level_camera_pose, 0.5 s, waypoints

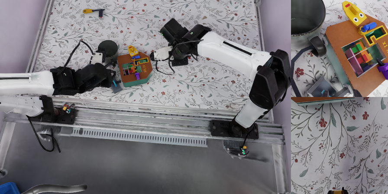R 126 737 421, -7 94 32, -12 -33 94, 11. L -141 744 345, 42 71 57, 91 -32 -27, 26. Camera 854, 0 95 31, 100 -1 0
R532684355493594532488467594011 L465686336542571557591468473026

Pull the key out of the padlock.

R548693353517584552482451585000 L465686336542571557591468473027
